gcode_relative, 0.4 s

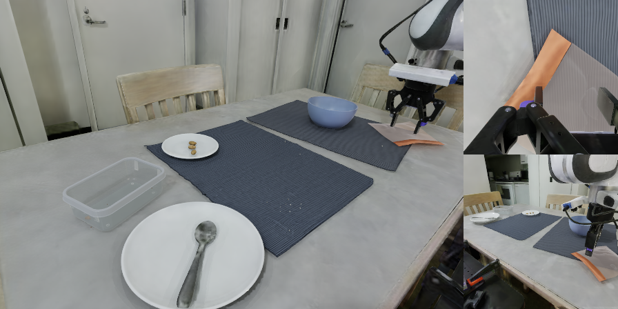R 432 -381 40, -1 3 -100, 100 4 -1, 60. Camera 194 504 324, 66 -59 -47, -65 -76 5

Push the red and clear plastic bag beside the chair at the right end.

G91 G1 X-7.7 Y45.7 Z-6.8 A0.1 B0.2 C0.3 S59.9
